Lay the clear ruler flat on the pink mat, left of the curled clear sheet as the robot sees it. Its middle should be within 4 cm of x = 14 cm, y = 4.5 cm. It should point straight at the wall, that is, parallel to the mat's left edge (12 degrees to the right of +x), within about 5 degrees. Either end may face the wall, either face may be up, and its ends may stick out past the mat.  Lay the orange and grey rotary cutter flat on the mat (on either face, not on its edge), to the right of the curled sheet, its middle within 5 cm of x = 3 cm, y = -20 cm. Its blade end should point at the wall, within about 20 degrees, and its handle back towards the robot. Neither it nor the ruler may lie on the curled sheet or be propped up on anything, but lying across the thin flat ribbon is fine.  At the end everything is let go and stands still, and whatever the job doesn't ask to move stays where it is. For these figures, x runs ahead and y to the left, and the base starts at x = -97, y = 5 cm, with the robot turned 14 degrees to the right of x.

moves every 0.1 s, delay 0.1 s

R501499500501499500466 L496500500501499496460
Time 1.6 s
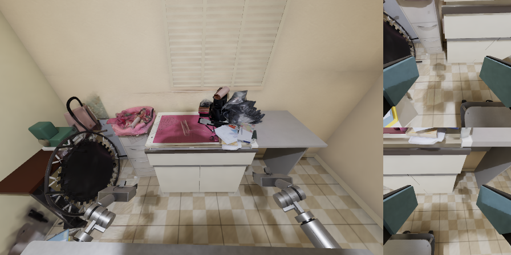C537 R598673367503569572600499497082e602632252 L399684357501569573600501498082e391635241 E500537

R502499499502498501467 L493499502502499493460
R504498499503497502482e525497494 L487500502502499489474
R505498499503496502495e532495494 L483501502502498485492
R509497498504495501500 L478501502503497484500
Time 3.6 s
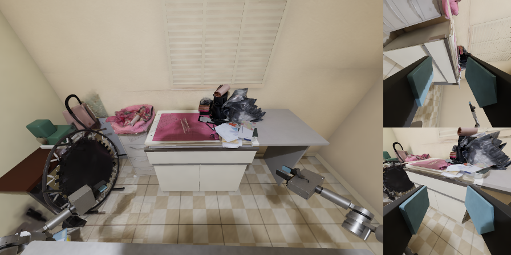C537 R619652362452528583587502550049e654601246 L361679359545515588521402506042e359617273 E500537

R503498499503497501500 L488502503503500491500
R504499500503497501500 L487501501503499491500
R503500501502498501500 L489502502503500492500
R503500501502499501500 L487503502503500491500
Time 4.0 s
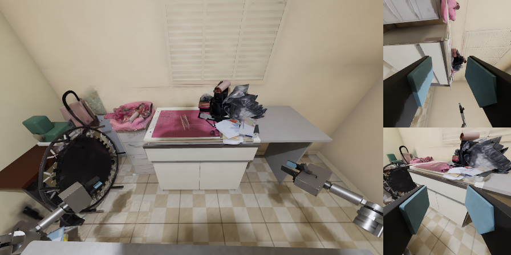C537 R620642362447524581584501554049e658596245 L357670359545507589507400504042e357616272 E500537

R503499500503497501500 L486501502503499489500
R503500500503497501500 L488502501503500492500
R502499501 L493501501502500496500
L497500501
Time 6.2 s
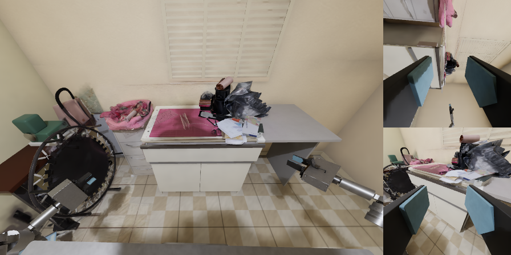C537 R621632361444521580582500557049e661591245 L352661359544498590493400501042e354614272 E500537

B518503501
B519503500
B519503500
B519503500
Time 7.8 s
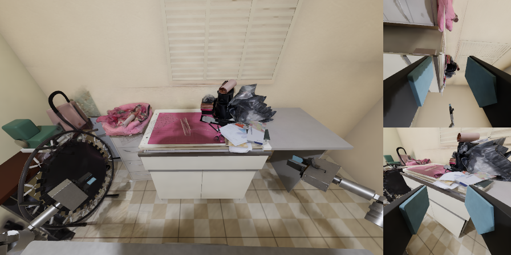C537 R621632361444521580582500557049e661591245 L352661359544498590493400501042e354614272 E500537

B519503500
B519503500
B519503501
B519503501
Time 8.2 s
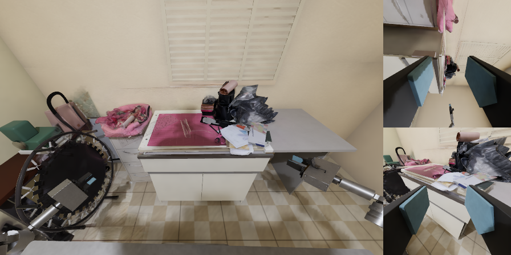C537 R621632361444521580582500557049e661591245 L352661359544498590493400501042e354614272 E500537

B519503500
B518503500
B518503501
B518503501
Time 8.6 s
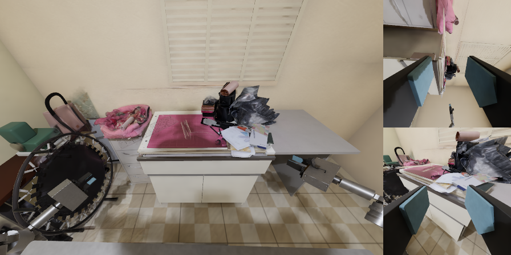C537 R621632361444521580582500557049e661591245 L352661359544498590493400501042e354614272 E500537

B519503501
B519503501
B519503500
B519503500
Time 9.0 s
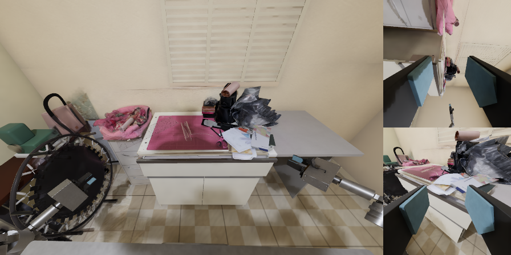C537 R621632361444521580582500557049e661591245 L352661359544498590493400501042e354614272 E500537

B519503500
B519503501
B519503501
B519503501
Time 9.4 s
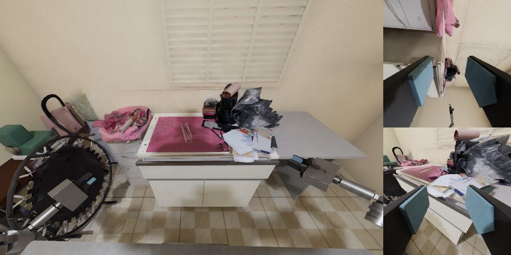C537 R621632361444521580582500557049e661591245 L352661359544498590493400501042e354614272 E500537

B519503500
B519503500
B518503501
B518503501
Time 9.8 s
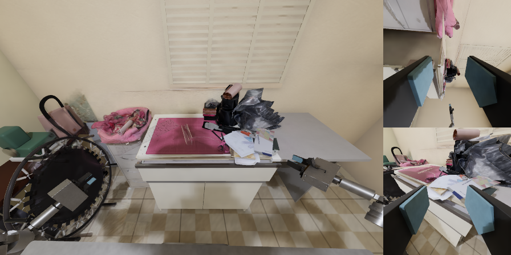C537 R621632361444521580582500557049e661591245 L352661359544498590493400501042e354614272 E500537

B518503500
B519503500
B519503501
B519503501
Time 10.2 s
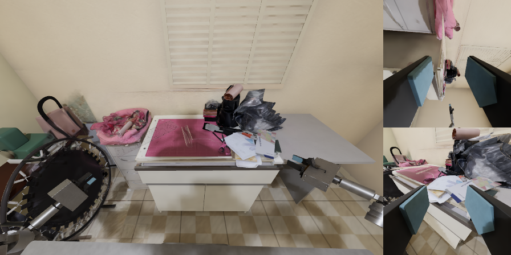C537 R621632361444521580582500557049e661591245 L352661359544498590493400501042e354614272 E500537

B519503500
B519503500
B519503501
B519503501
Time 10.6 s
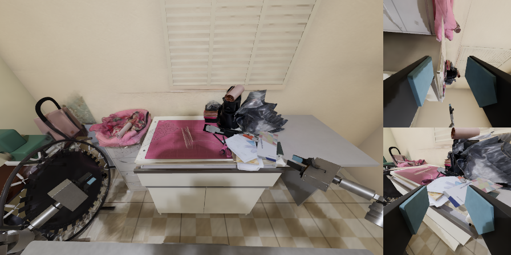C537 R621632361444521580582500557049e661591245 L352661359544498590493400501042e354614272 E500537

B519503500
B519503500
B518503501
B518503501
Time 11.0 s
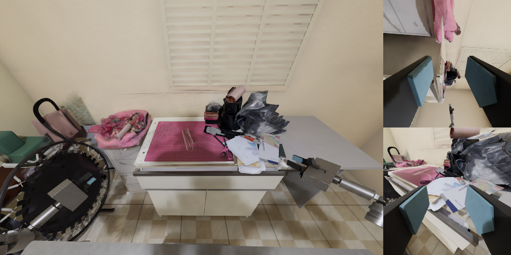C537 R621632361444521580582500557049e661591245 L352661359544498590493400501042e354614272 E500537

B518503500
B519503500
B519503501
B519503501
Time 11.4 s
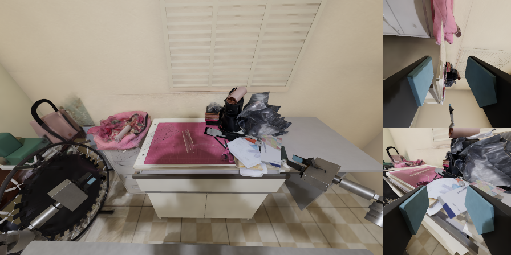C537 R621632361444521580582500557049e661591245 L352661359544498590493400501042e354614272 E500537

B519503501
B519503500
B519503500
B519503501
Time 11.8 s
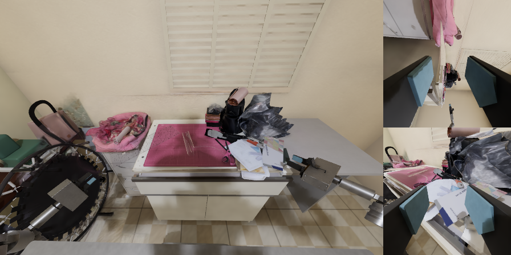C537 R621632361444521580582500557049e661591245 L352661359544498590493400501042e354614272 E500537

B519503501
B519503500
B519503500
B519503501
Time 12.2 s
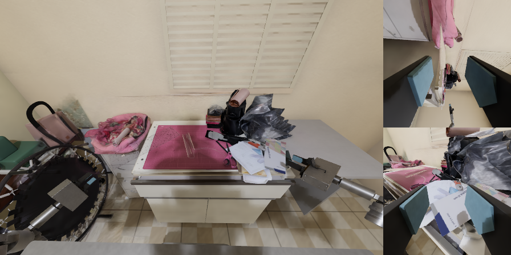C537 R621632361444521580582500557049e661591245 L352661359544498590493400501042e354614272 E500537

B519503501
B518503500
B518503500
B518503501
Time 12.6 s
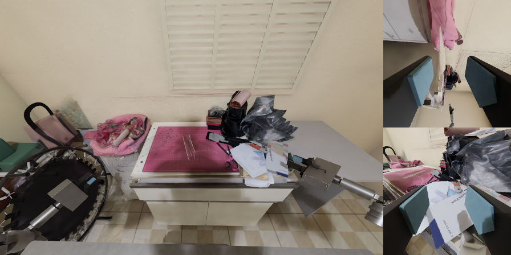C537 R621632361444521580582500557049e661591245 L352661359544498590493400501042e354614272 E500537

B519503501
B519503501
B519503500
B519503500
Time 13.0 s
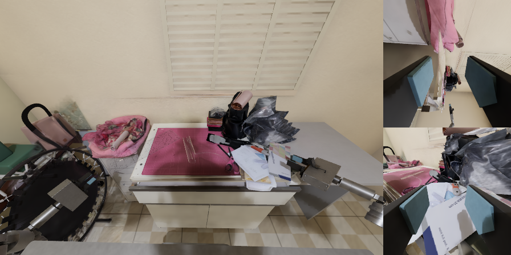C537 R621632361444521580582500557049e661591245 L352661359544498590493400501042e354614272 E500537

B519503500
B519503501
B519503501
B519503501
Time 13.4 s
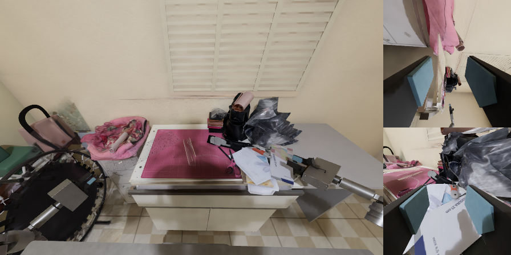C537 R621632361444521580582500557049e661591245 L352661359544498590493400501042e354614272 E500537

B514502500
B509502500
hold
hold
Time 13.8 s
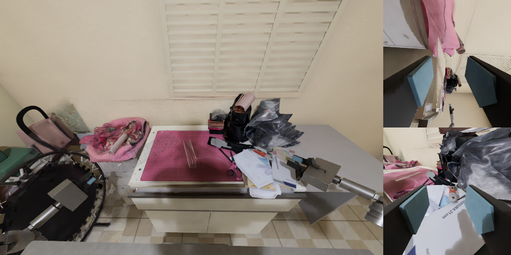C537 R621632361444521580582500557049e661591245 L352661359544498590493400501042e355614272 E500537

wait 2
L504504503
L508507506
L514512512
L519515516
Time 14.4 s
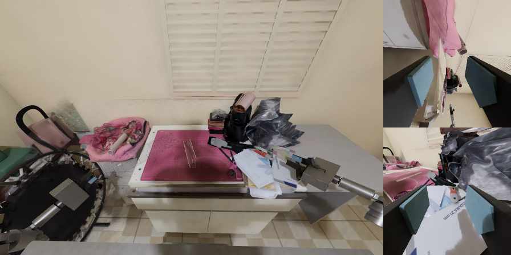C537 R621631361444520580582501557049e661590245 L354661361544498590494400501042e356614273 E500537

L521512517
L522506517
R500498500 L521501516
R500498500 L520500515
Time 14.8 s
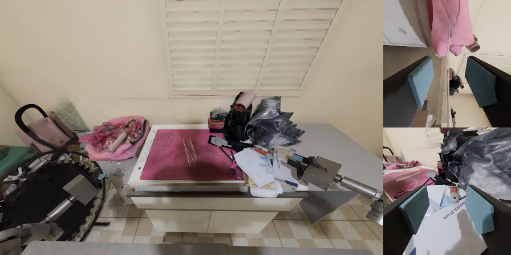C537 R621629361444521580582500557049e661589244 L363664368544498590493400501042e359615276 E500537

R500498500 L515499511
L511497508
L505499504
Le502503496
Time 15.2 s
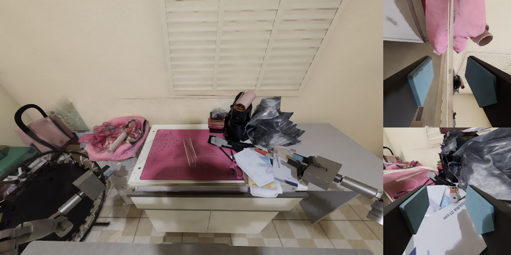C537 R621629361444521580582500557049e662589244 L370663373545497589493400501042e357614275 E500537

Le502503496
hold
hold
hold
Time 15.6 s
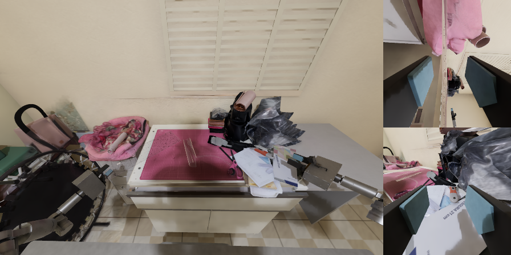C537 R621629361444521580582500557049e662589244 L369662374544497590494400500042e357615274 E500537

hold
hold
L500501500500500500460
L500500501500500500460
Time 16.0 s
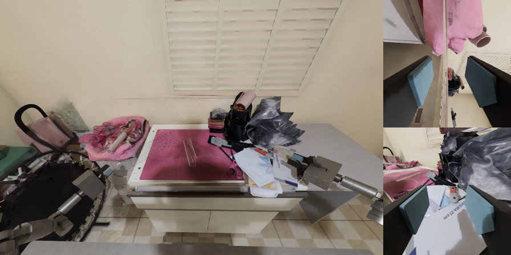C537 R621629361444521580582500557049e662589244 L369662373544497590494400500034e357615274 E500537

L500500501500500500475
L500501500500500500494
hold
hold
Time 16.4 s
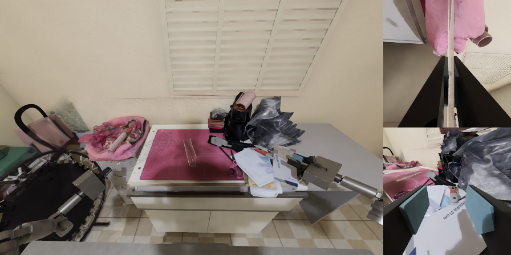C537 R621629361444521580582500557049e662589244 L370663373544498590494400500003e356615274 E500537

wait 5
L502496495500499501498
L504491490500497502498
L507484480501495503498
L511479474501493503498
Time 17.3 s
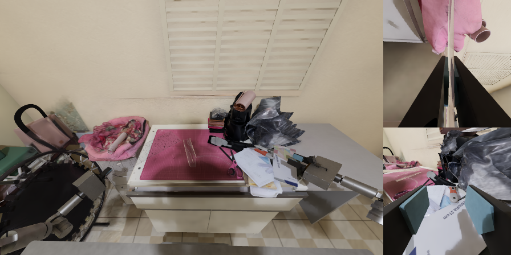C537 R621629361444521580582500557049e662589244 L372660371541499591497400500003e350614264 E500537

L524482469500488501498
L535487466499484501498
L541489469499483499498
L545495472499483498498
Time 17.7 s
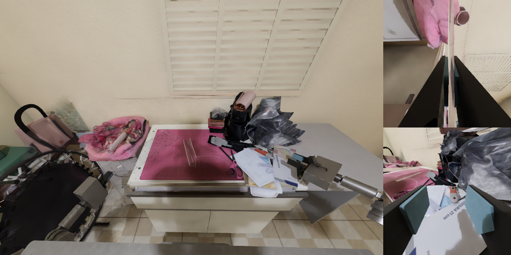C537 R621629361444521580582500557049e662589244 L383654358523501597503400500003e353618237 E500537

L547495479500483497498e610539450
L549499482500483497498e617525465
L548500486500483497498
L550502489500485499498
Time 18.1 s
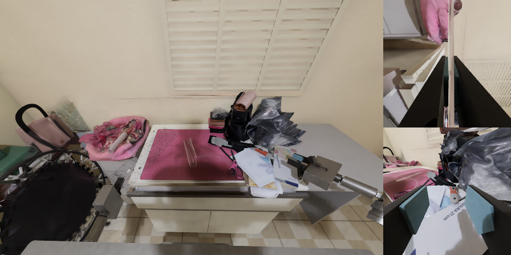C537 R621629361444521580582500557049e662589244 L404652348498501600502400501003e394631217 E500537

L553503492500486498498
L554503495500487498498
L553504498500487499498e542497523
L555505500500489499498e521504538
